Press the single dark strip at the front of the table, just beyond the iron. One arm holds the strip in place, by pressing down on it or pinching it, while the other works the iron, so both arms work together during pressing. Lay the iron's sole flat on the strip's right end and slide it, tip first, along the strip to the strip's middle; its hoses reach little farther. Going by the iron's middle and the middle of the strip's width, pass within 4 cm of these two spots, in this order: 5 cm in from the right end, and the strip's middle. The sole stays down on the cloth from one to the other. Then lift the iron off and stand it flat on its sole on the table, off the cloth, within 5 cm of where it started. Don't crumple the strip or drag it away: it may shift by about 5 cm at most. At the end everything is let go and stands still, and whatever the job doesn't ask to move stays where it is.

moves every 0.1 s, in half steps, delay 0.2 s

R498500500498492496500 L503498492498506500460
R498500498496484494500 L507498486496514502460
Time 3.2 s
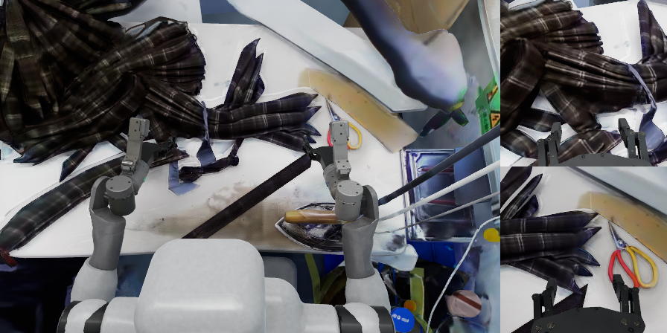C571 R549754357490559580599501511073e572742231 L435754361513558581599501484072e404744238

R498496496491474489500 L508496469494524504460
R496494494487466485500 L511496457492532505460e407444490
R494488494487460483500e616424553 L514498443490538507470e391424487
R493486492487458481500e620402556 L514498437491540511486
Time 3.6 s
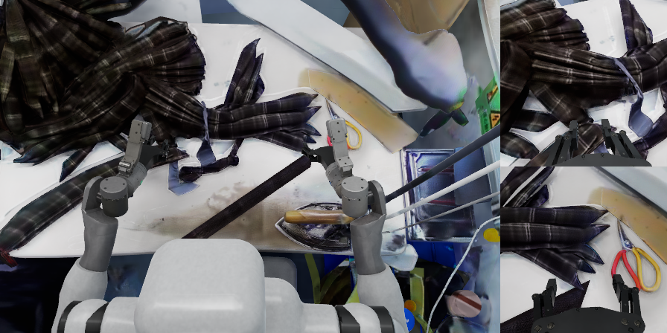C571 R547754356480564574596497529073e584735235 L439753355526561575594500467014e394738237

R499486486486456477500 L517502431489542509500
R495484480487456479500 L521506428488542507500e413398494
R498484474487456479500 L519512427489542509500e422392497
R504482470487456479500e557386540 L521518424489544509500
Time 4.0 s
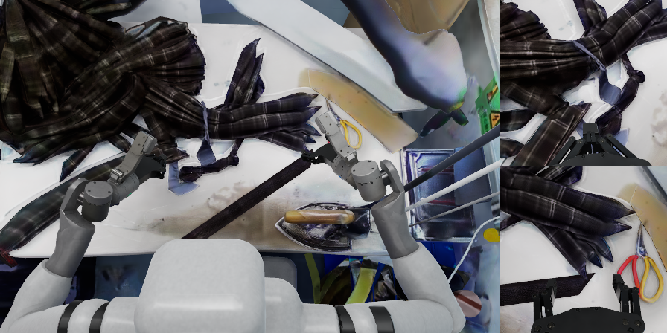C571 R544751352467575557581491558073e603717245 L444753342544567560580500441000e376721236

R511484459487458479500e544392529 L523522422488544507500
R517484453487458479500 L523526420488542507500
R522488438487456481500 L523532418489542509500
R527488428487458483500 L527536418488544507500
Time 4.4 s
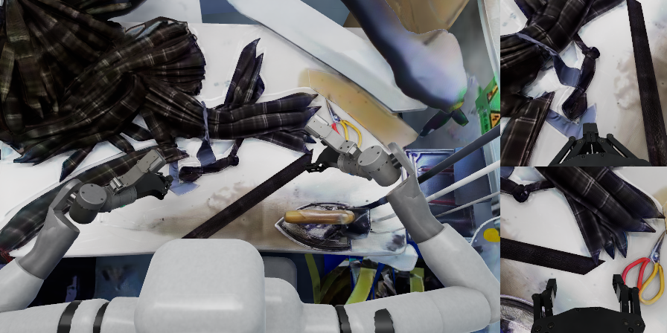C571 R544749342462585537556489582073e613697250 L449756326557573538558498419000e366704237

R538494413487460481500 L529544416488544507500
R544496405487458483500 L525546418488542507500
R549500399487462483500 L527548418488542505500
R554504400489468485500 L529550422490540505500
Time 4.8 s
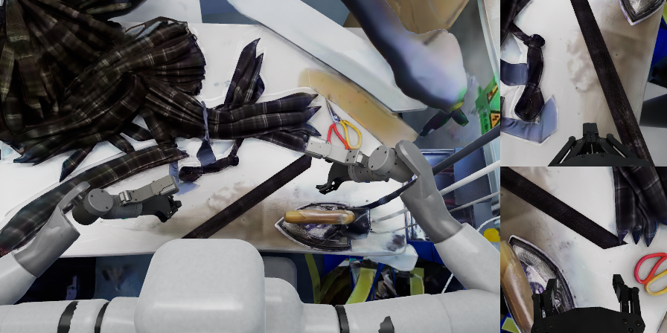C571 R551748325464592516527493596073e617684246 L455765308561578513530493405000e364698241

R548508409489474489500 L528546434492534503500
R545510417489480491500 L524538444492528501500
R532508442493486492500 L516526465494518500500
R522506463496492494500 L513518479496510500500
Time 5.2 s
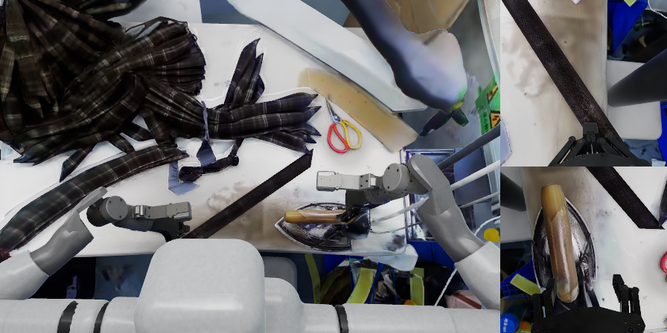C571 R559748309470595505508498600073e618673237 L459773296560580495507488401000e365702244

R509502483 L505508492
R504502494 L502502498
hold
hold
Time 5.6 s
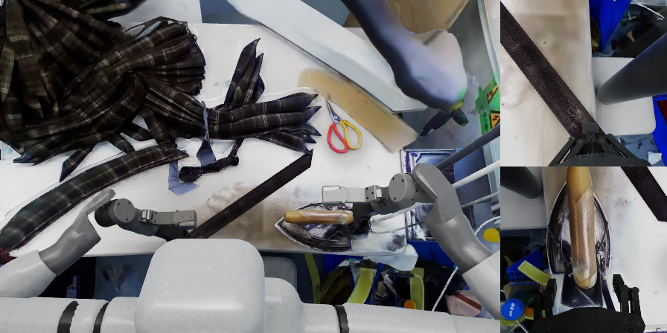C571 R563749302473596501503500600073e617667234 L461776292559580489501486401000e367706245

R496524500500498500489 L502522506
R492546505500498500489 L507542512
R492536501498500502493 L507532508
R496532498 L504522504
R498534502 L502522504
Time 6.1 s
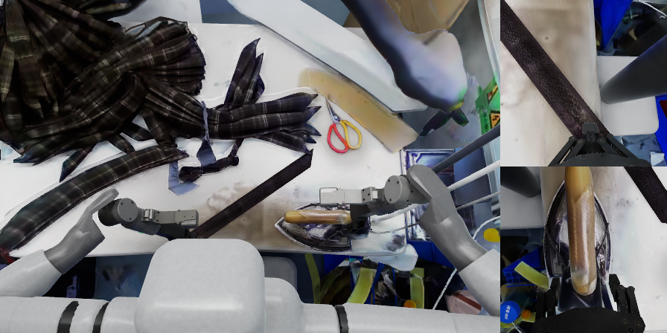C571 R562755303472596501502500600062e618669235 L462781293559580489501486401000e368709245

R496536500 L502522502
R498524500 L502516502
R500520498 L502510502
R500518500 L502508502
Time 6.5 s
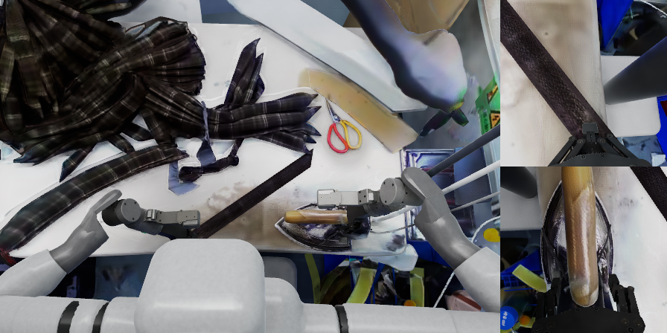C571 R562760303472596501503500600062e618672237 L462785294559580489501486401000e369712245

R498518498 L500506502
R498518500 L500506502
R500518500 L500506502
R500516500 L500506500
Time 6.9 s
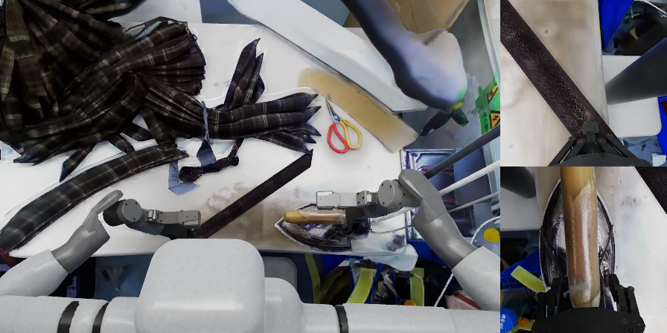C571 R562764303472596501503500600062e618673237 L462786294559580489501486401000e370712245

R500512498 L500504500
R498506498
hold
hold
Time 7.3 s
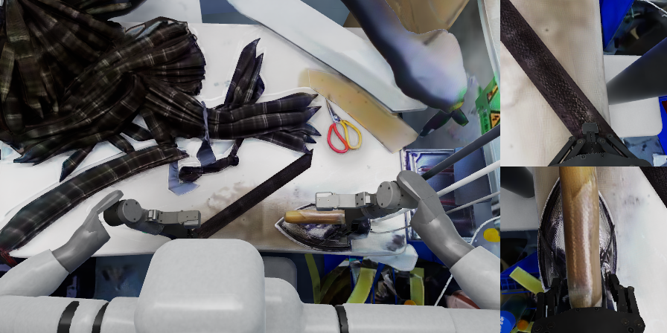C571 R562766303472596501503500600062e618674238 L462787294559580489501486401000e370713245

hold
R500502500500498500460 L500504500
R500500500500500500460 L500508500
R500500500500500500460 L500508500
R500500500500500500463 L498506498
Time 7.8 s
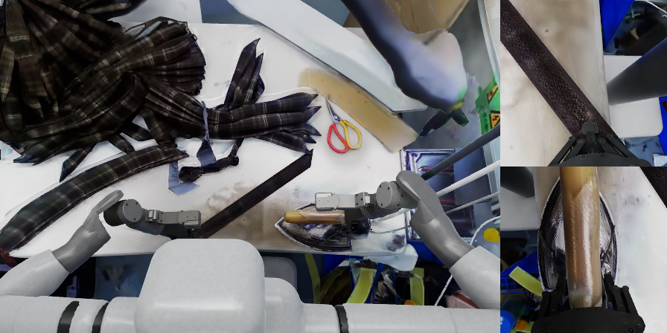C571 R562766303472596500502500600038e618674238 L462787294559580489500486401000e370713245

R500488500500500500462 L496506498
R500478500500500500462 L496506498
R500458504 L496506498
R497440514 L496506498
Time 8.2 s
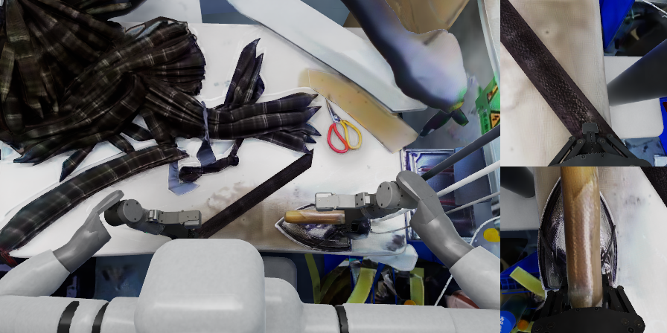C571 R562765302472596499503502600038e618674238 L463787294560580489500486401000e370713246

R494442536506494498490 L496506498
R493454551506490498490 L496506498
R487468571508488499490 L496506498
R487474581508486497490 L496506498
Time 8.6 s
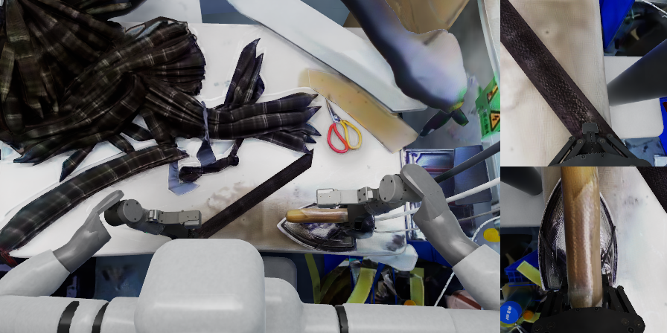C571 R562757305474597497499503600038e618676240 L463787294560580489500486401000e370713246

R484478587506486498490 L496506498
R482476587506486498490 L496506498
R488472585506486496490 L496506498
R492470595508484493490 L496506498
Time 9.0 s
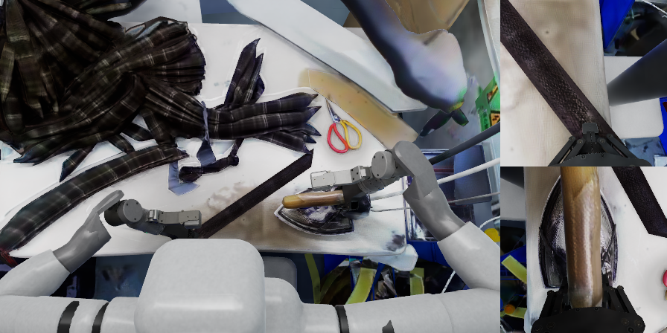C571 R559757317476597495490503599038e616683253 L463787294560580489500486401000e370713246

R490470595508484495490 L496506498
R490472585508486495490 L496506498
R489474581506486496490 L496506498
R487474583506484496490 L496506498
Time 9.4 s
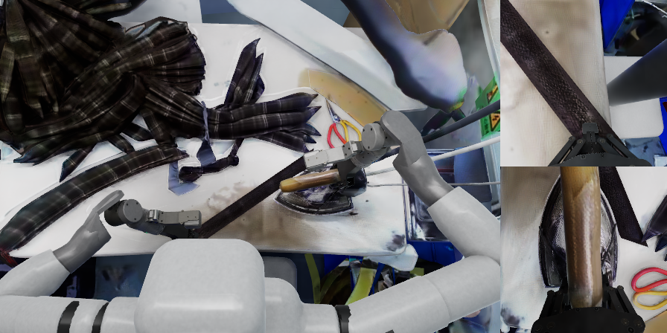C571 R558755333481598494480502598038e611679268 L463787294560580489500486401000e370713246

R490476565506490498490 L496506498
R492482555504492498490 L496506498
R491490553502490498490e469474542 L496506498
R491488543504494500490 L496506498
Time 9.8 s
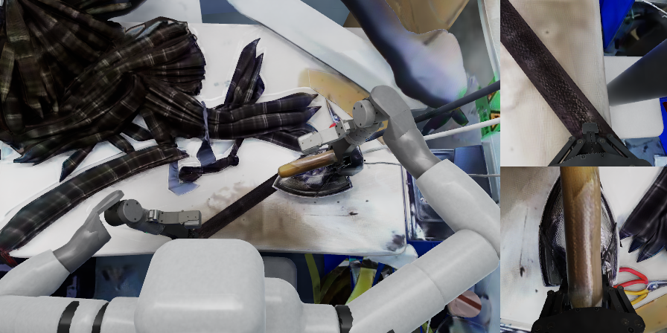C571 R557754344484599493472502596038e605675279 L463787294560580489500486401000e370713246

R494496528506498500490 L496506498
R497510518 L496506498
R495516514e487480513 L496506498
R495506512e489472511 L496506498
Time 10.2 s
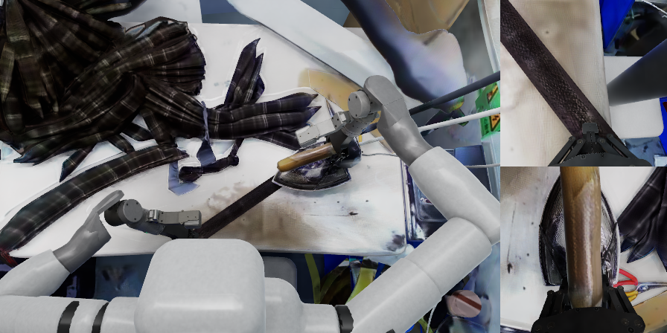C571 R556756348486599494469502595038e602673284 L463787294560580489500486401000e370713246

R499496512504498498490 L496506498
R499498512 L496506498
R497502512 L496506498
R497506510e492482507 L496506498
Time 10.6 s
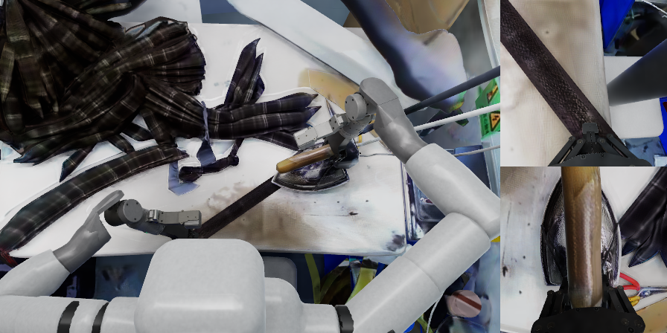C571 R556760349486599494469502595038e600670286 L463787294560580489500486401000e370713246

R497508508e491480509 L496506498
R499502508 L496506498
R497498508 L496506498
R495496508 L496506498
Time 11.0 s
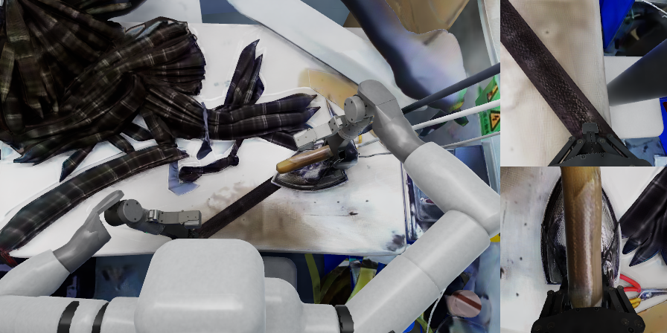C571 R556762349487599494469502595038e599669286 L463787294560580489500486401000e370713246

R495494508 L496506498
R495494508 L496506498
R494494506 L496506498
R494494506 L496506498
R494494506 L496506498
R496496504 L496506498
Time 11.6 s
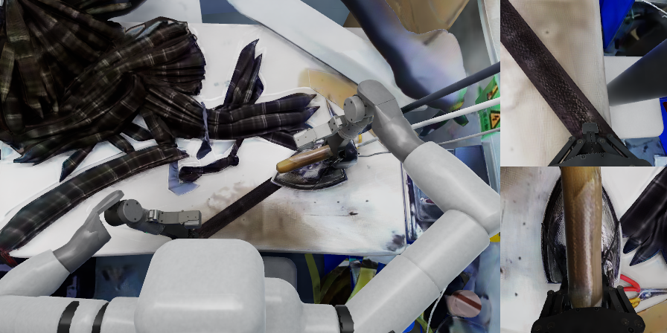C571 R556762350487599494469501595038e599669287 L463787294560580489500486401000e370713246

R496496504 L496506498
R498496504 L496506498
R498496502 L496506498
R500496502 L496506498
L496506498
L496506498
L496506498
L496506498
R498498500502500498490 L496506498
R498500498502498496490 L496506498
R488500493 L496506498
R479502487500496496490 L496506498
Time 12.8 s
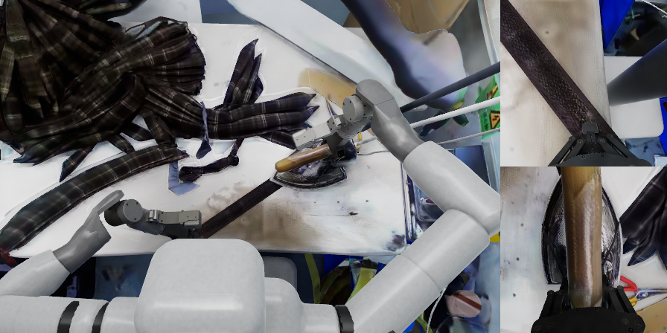C571 R555761350487599496468500595038e598668287 L463787294560580489500486401000e370713246

R465504480500494498490e487478509 L496506498
R456504475500492500490e485476511 L496506498
R452504469498490498490 L496506498
R450504467498492498490 L496506498
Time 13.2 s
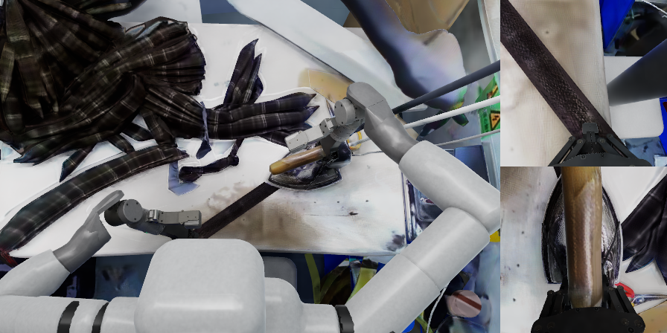C571 R548761348487599497465499594038e597666288 L463787294560580489500486401000e370713246

R446506467498490500490 L496506498
R444508468496490502490 L496506498
R444510470496490504490 L496506498
R444512468496490506490 L496506498
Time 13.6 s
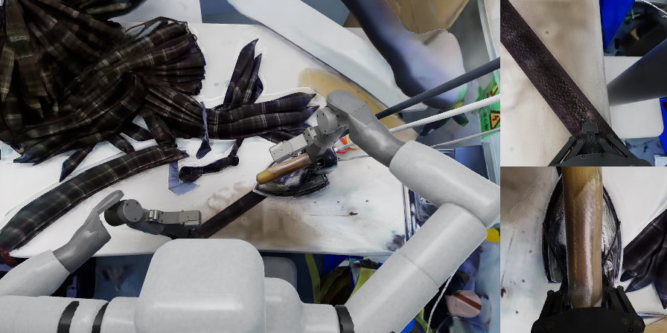C571 R538761343488599495460500592038e595664290 L463787294560580489500486401000e370713246

R445514464494490506490e481498515 L496506498
R443516464492490507490e479498517 L496506498
R447514463494490502490 L496506498
R447512463496490500490 L496506498
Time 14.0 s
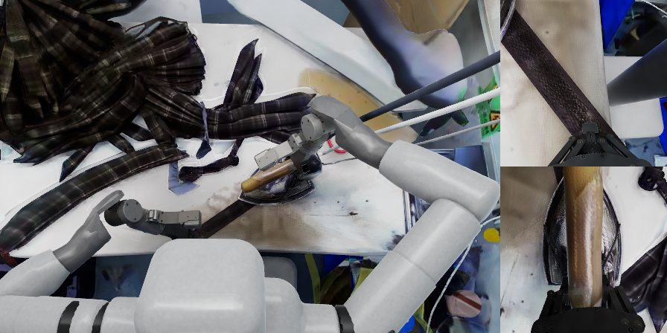C571 R527762338483598492455499589038e591664293 L463787294560580489500486401000e370713246

R443512460498490500490 L496506498
R443512458498490498490 L496506498
R445512458496490498490 L496506498
R445514458496490498490 L496506498
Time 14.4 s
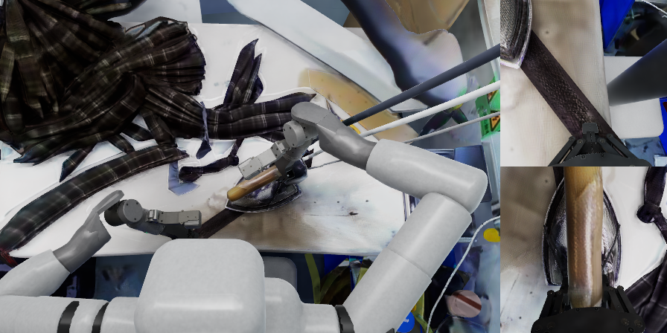C571 R516762333483598492450498587038e587664296 L463787294560580489500486401000e370713246

R449514461496490500490 L496506498
R453514461496490500490 L496506498
R462516464496492498490 L496506498
R468516466496494498490 L496506498
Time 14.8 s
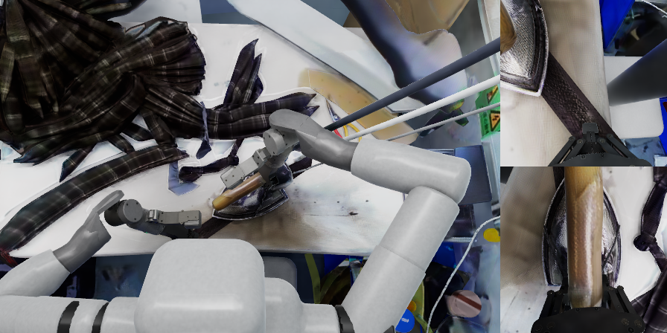C571 R506762329483598492446498584038e582664300 L463787294560580489500486401000e370713246

R484508473494496500490 L496506498
R497498480492496503490 L496506498
R505484486490498505490 L492480503
R507474489490500507490 L486454507
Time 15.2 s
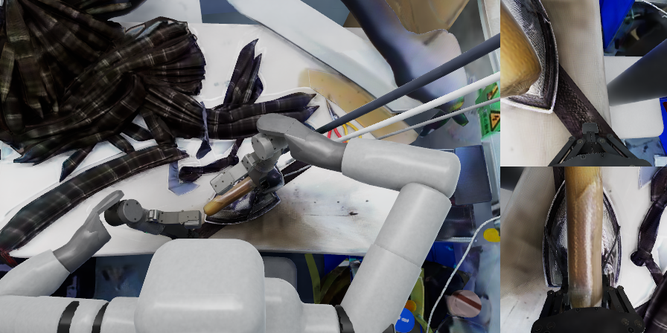C571 R501761326482598490443498582038e579664301 L463787294560580489500486401000e370712246

R508478497494500504490 L483452517
R504484502 L481466523
R502490500 L483478521
R500492498498500502490 L485482519
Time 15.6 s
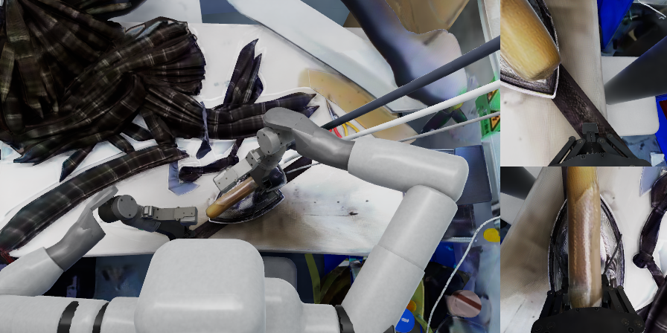C571 R502756325480597485443500582038e581663300 L460780295559580488501485401000e368709246

R500494498 L489484515
R500494498 L491486513
R502494498498500502490e500484498 L491488513
R500494498e498482496 L491488513
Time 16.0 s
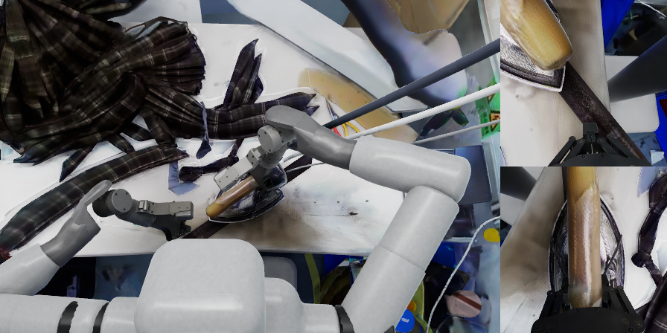C571 R502755325479597485443500582038e582662299 L458778298559580489501485401000e367708247

R504496500 L491486513
L493490509
L496494506
R502502496 L498496504
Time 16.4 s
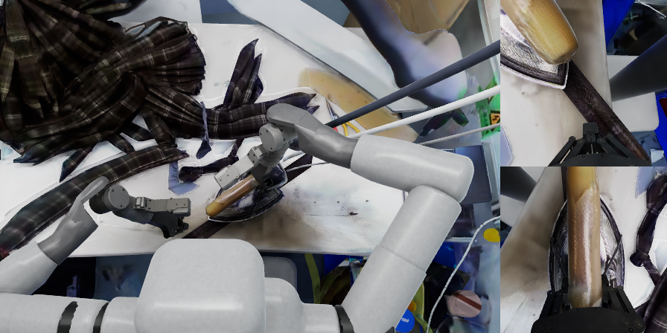C571 R502754325478596485443500582038e582660299 L457776299559580489501485401000e367707247

R502502496 L498498502
hold
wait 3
R510500495500504502490
R520500493500506502490
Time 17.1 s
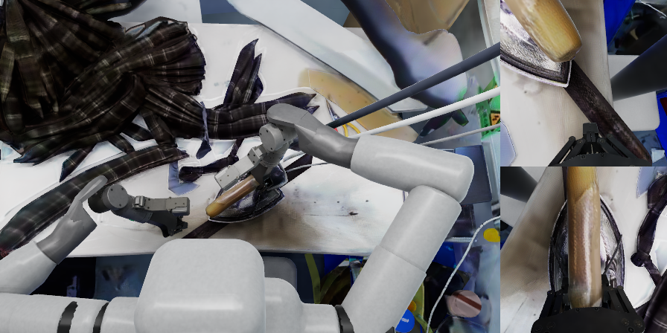C571 R502754325478596485443500582038e583660298 L456776300559580489501486401000e367707247

R539500487500512500490
R553500486500516498490
R565500482500520500490
R569500479502522500490
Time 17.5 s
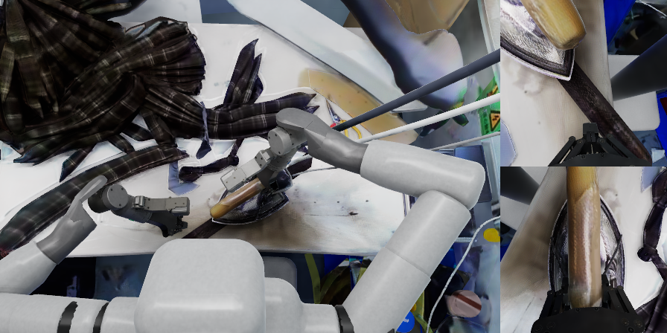C571 R509754322477596485449501586038e589660294 L456776300559580489501486401000e367706247

R559498482502518500490
R557498480500516500490
R563498480500518500490
R565500482502520500490
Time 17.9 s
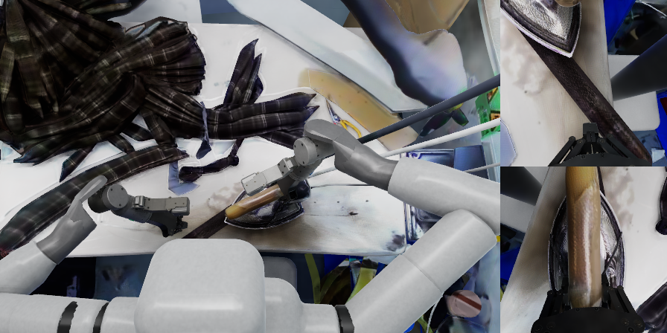C571 R521754317475596488460501592038e600661283 L456776300559580489501486401000e367706247

R565500480502520500490
R567500478500520500490
R563498478500520500490
R563500478500520500490
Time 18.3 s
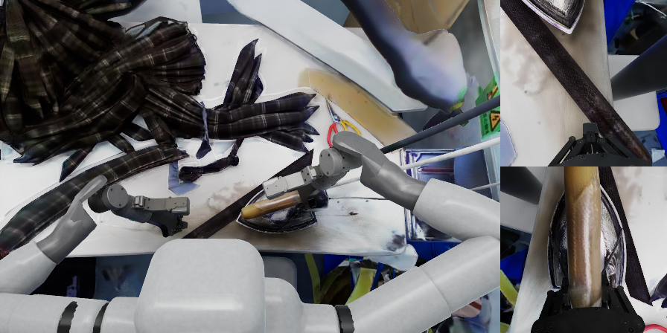C571 R534754313473596492473500596038e609663270 L456776300559580489501486401000e367706247

R565498480502520500490
R563500480500520500490
R561500478500520500490
R565500478502520500490
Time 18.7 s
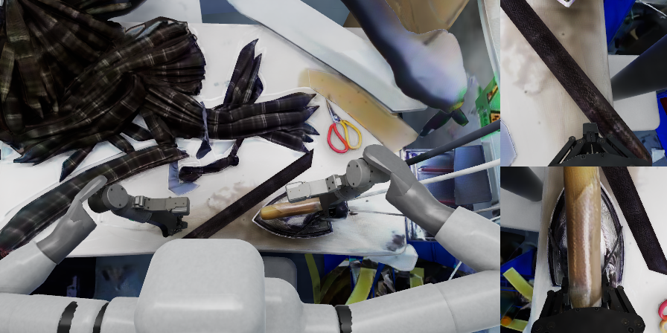C571 R547754308473596496486501599038e615668254 L456776300559580489501486401000e367706247

R543498485500514500490
R533500488500512502490
R539504487502512500490
R533520490502512500490
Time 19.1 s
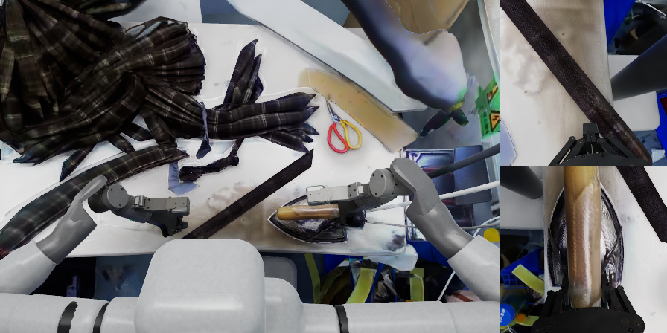C571 R557754304473596498496501600038e618674241 L456776300559580489501486401000e367706247

R516528495500506500490
R508524495
R504522494
R502522498
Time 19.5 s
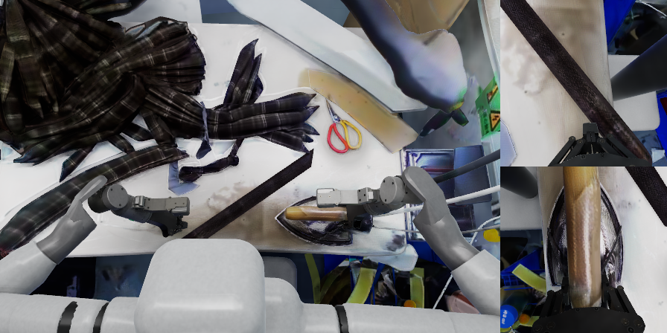C571 R562758303472596500502500600038e618677235 L456776300559580489501486401000e367706247

R502522498
R500520496
R500514496
R500514496
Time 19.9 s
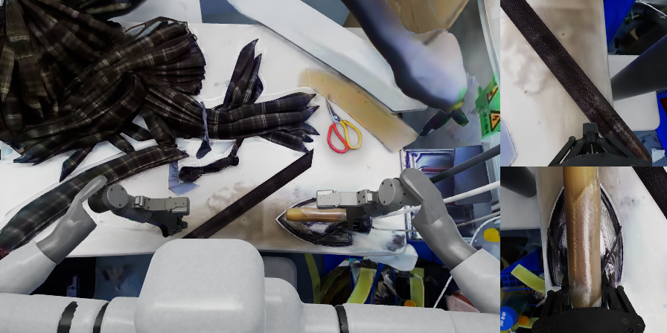C571 R562762304473596501502500600038e618676236 L456776300559580489501486401000e367706247

R500518494
R499520492
R499518488
R501514484
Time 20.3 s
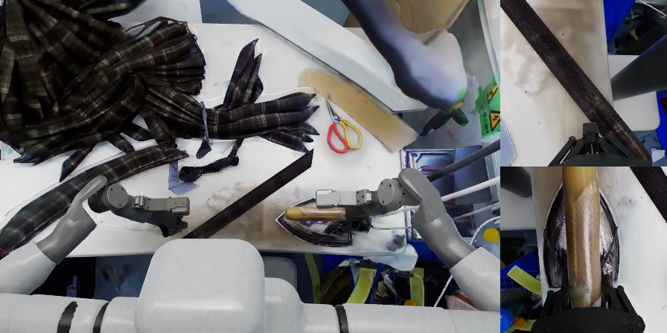C571 R562763305473596502502498600038e618676237 L456776300559580489501486401000e367706247

R501512484
R501510488
R501508490
R501508490
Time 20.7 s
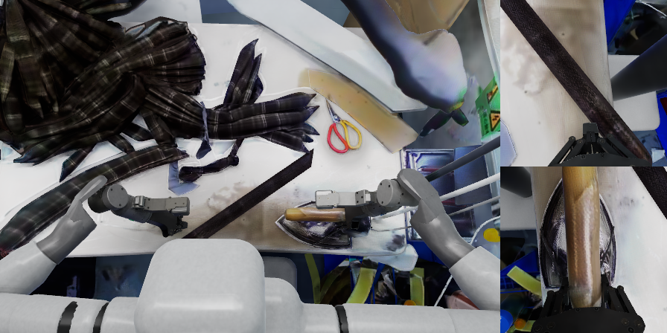C571 R562764304473596502502499600038e618676237 L456776300559580489501486401000e367706247

R501508490
R499506492
R499506492
R499506492
R499506492
R499506492
R499506492
R499506492
R499506492
R499506492
R499506492
R499506492498500500535
R499506492498500500535
R502504494498500500530
R502500500500502500511
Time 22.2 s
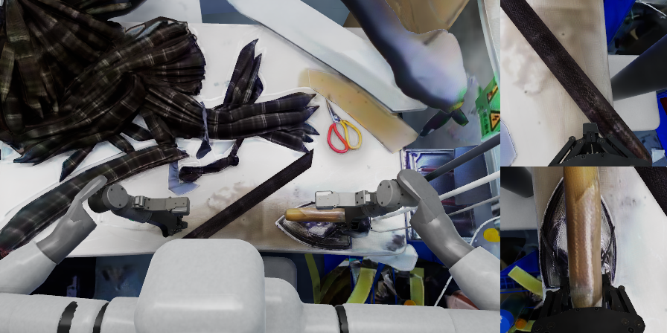C571 R561765303472596500502500600061e618676237 L456776300559580489501486401000e367706247

hold
hold
hold
hold
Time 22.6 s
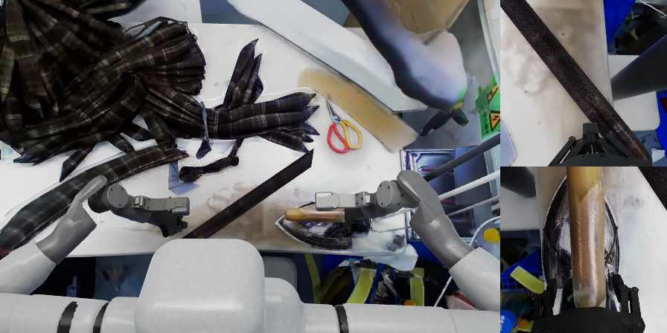C571 R562765303472596500502500600072e618676237 L456776300559580489501486401000e367706247

R500484500
R500466500
R500438504
R500418506
R501422510
R501434510
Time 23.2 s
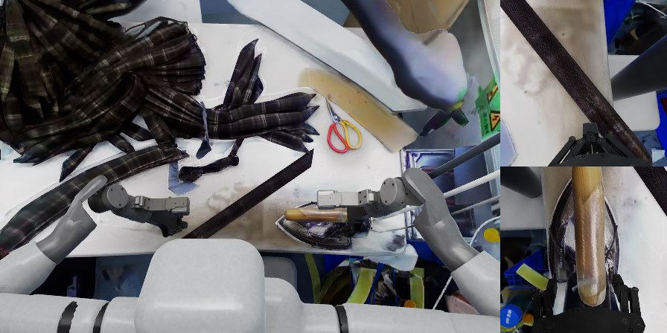C571 R562756302472596499502502600072e618677234 L456776300559580489501486401000e367706247

R500464506
R498486504
hold
hold
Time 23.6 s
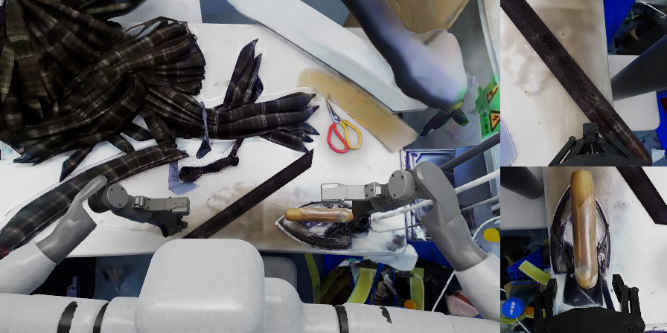C571 R562746303473596500502500600072e618678233 L456776300559580489501486401000e367706247

hold
hold
hold
hold
